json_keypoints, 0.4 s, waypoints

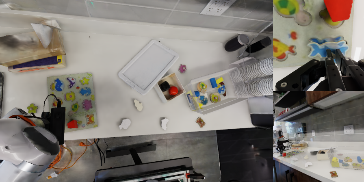R 401 485 41, 0 0 -100, -100 -4 0, 11. Camera 454 200 700, 16 -17 -97, -4 -99 17
{"arm": {"points": [401.8, 484.9, 161.2, 416.9, 485.9, 41.1, 386.0, 484.7, 41.2]}}

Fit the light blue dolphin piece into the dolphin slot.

{"arm": {"points": [398.2, 482.5, 162.2, 408.5, 482.7, 42.2, 388.6, 481.9, 42.1]}}
